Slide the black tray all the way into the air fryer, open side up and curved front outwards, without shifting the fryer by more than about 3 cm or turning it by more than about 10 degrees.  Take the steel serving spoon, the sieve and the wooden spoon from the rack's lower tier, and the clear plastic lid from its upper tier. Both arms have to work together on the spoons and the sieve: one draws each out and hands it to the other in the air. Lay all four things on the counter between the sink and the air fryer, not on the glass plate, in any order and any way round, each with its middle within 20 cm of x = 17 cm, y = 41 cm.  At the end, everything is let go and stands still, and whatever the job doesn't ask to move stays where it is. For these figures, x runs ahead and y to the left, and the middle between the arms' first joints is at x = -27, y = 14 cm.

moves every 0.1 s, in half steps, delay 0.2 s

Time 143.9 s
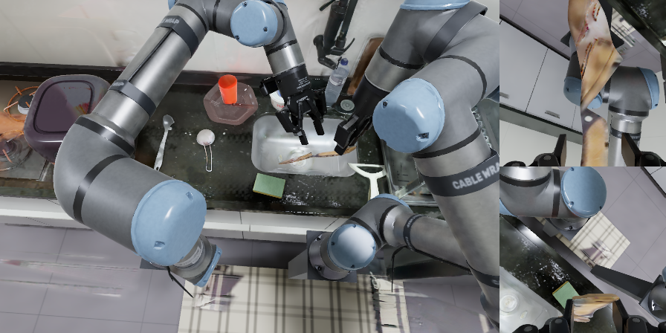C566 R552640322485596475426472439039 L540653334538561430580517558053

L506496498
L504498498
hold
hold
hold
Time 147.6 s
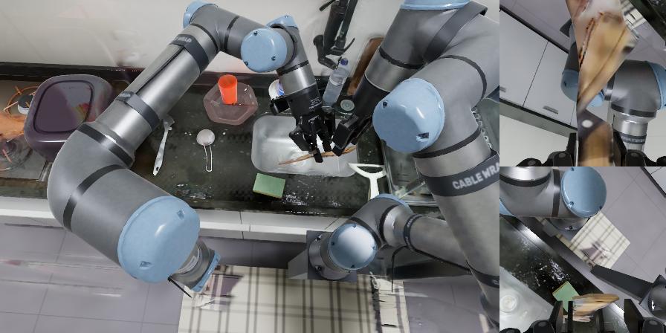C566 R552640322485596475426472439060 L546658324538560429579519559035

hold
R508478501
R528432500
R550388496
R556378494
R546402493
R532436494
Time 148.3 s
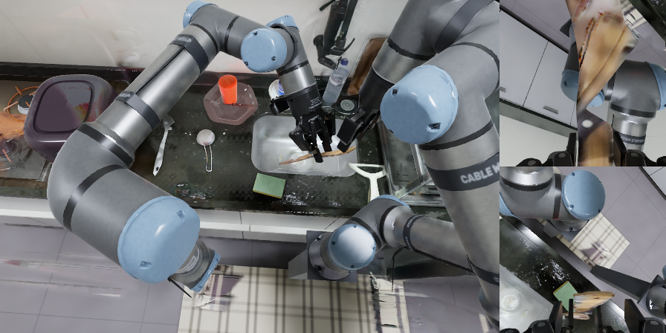C566 R555632322485596475426472439060 L546658324538560429579519559035

R518466497
R510484497
R506492500
R504496500
hold
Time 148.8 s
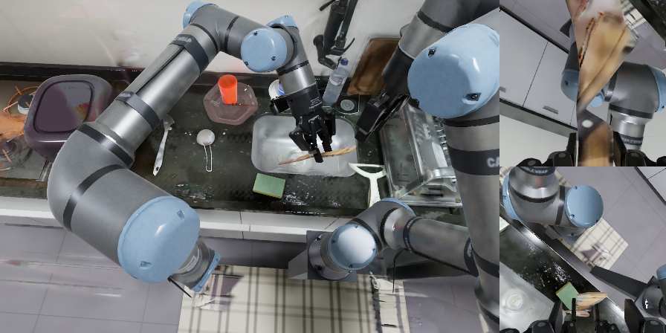C566 R559624321485596475426472439060 L546658324538560429579519559035

hold
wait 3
L496504504502500498490
L487516519508502495490
L473538542515504491490
L453562572525506486490
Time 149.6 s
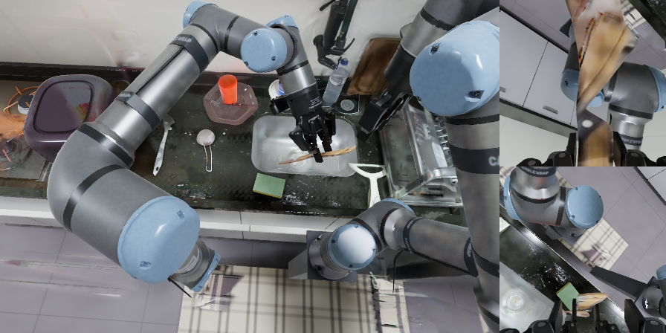C566 R559623321485596475426472439060 L546658325539560430579518559035

L431590599537508481490
L406614623547512479490
L380636643556514476490
L355654657567518477490
L380624623553514482490
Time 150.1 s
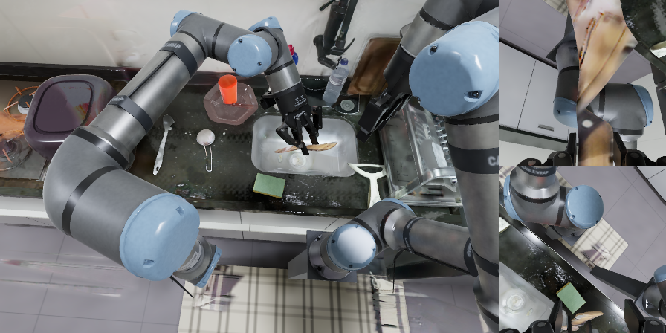C566 R559624321485596475426472439060 L537670338542567439582501557035

L360634624557518486490
L338642624563520489490
L307660630572524495490
L339630602558520498490
L318636597560522504490
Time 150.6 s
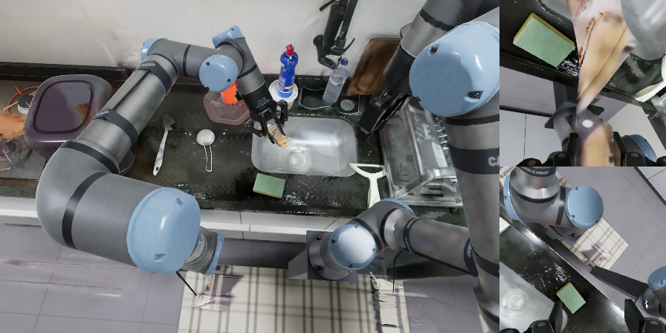C566 R559624321485596475426472439060 L519689356544578456585478548035

L300640586563524510490
L338610566549520509490
L316618559553522514490
L301620546554524522490
L278626534556526528490
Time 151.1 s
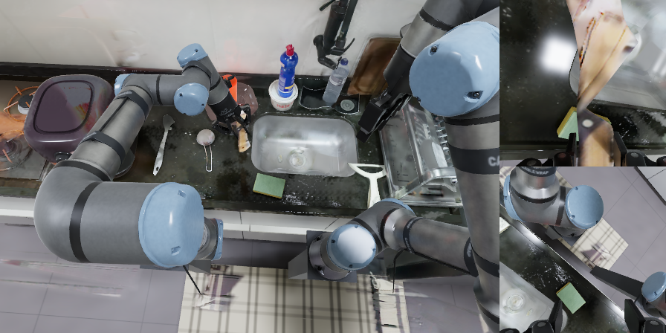C566 R559624321485596475426472439060 L489711372539590481590466526035

L321600521542520525490
L318596507540522529490
L321590493536520534490
L316588481535522538490
L321582469531522540490
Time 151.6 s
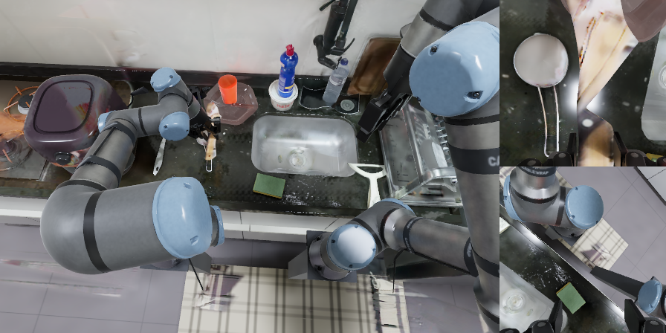C566 R559624321485596475426472439060 L463726376528596499596473509035

L337572461525520540490
L361560458519516537490
L387546460514512531490
L420532468510508523490
L448520478505506516490
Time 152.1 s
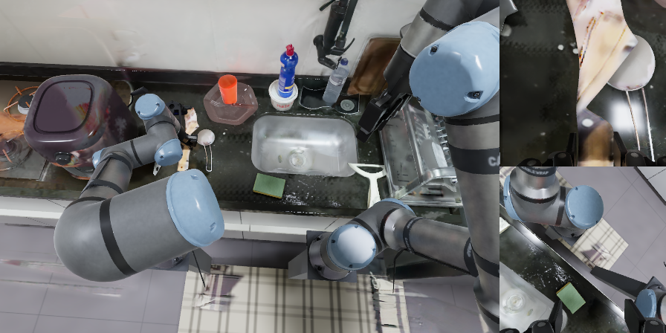C566 R559624321485596475426472439060 L436738372508599513600493495035

L469512486503502510490
L483506491
L492504495
L494502496
L496502498
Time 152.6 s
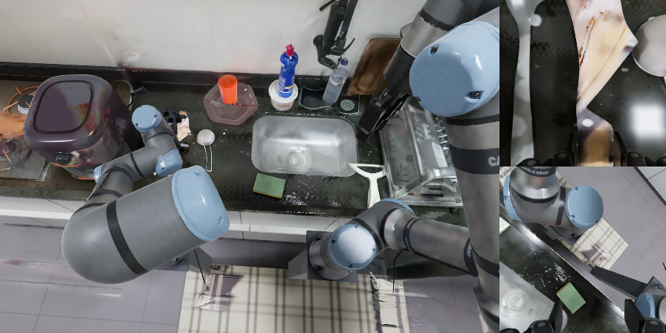C566 R559624321485596475426472439060 L430741370502599516600499493035

hold
hold
hold
hold
hold
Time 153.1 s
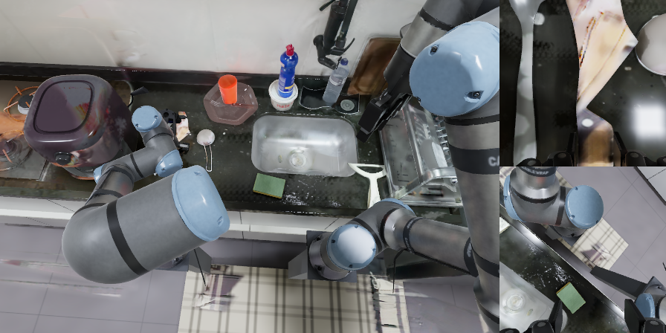C566 R559624321485596475426472439060 L430741369501599515600500493035

L502512500
L502524500
L502534500
L502542500
L502546500
L502542500
L502538500
L500534500
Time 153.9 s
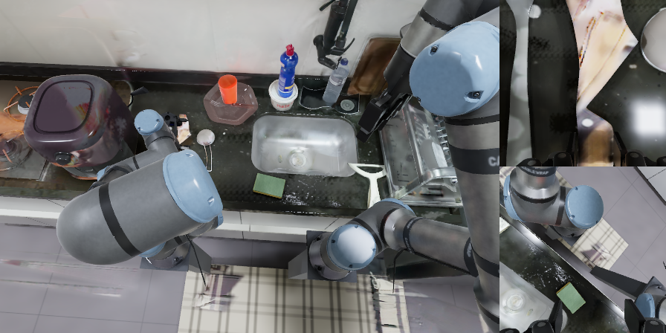C566 R559624321485596475426472439060 L430747369501599515600500493035

L500524500500502498518
L500516500500502498518
L500508500500502500518
L502504502500500500518
L504500502500500500518
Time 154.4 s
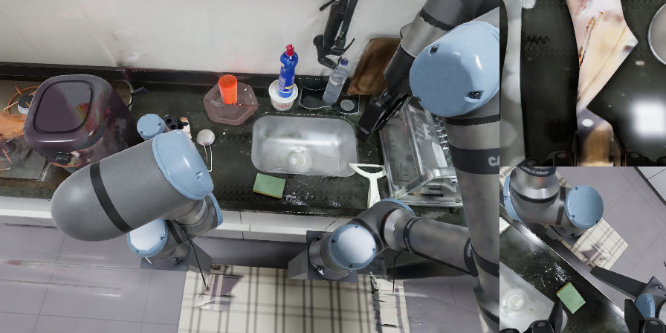C566 R559624321485596475426472439060 L429751369501599515600500493035

L504500502500500500506
hold
hold
hold
hold
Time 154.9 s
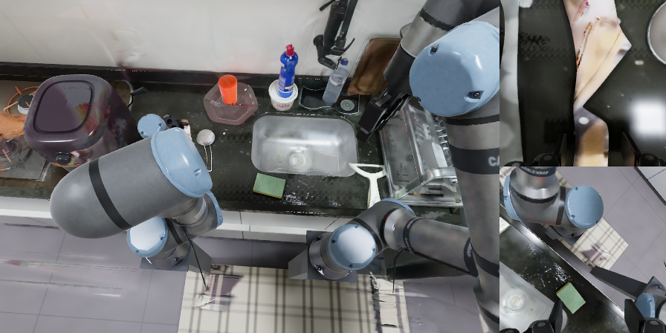C566 R559624321485596475426472439060 L430751369501599515600500492053

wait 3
L498456498
L498412498
L498370498
L500344498
L500328498
L502322496
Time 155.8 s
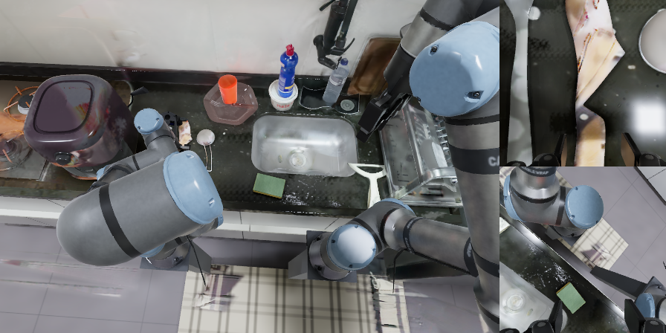C566 R559624321485596475426472439060 L430740370501599515600500492053

L502318496
L502318496
L502318496
L502318496
L502362496
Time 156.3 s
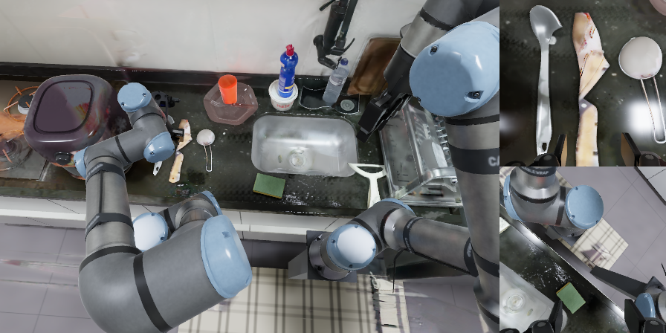C566 R559624321485596475426472439060 L430713370501599515600500492053

L502406496
L502446498
L500474498
L500490500
hold
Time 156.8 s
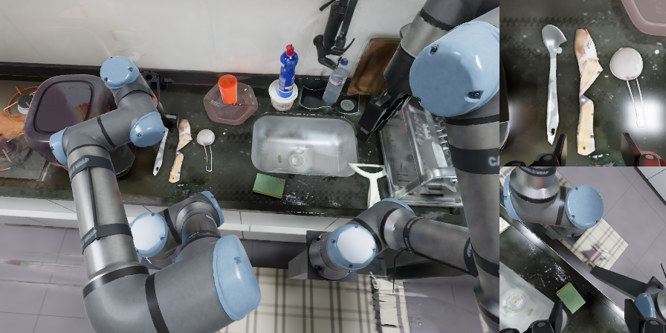C566 R559624321485596475426472439060 L430697369501599515600500492053

L498508500
L498510500
L498510500
L500510500
L500508500
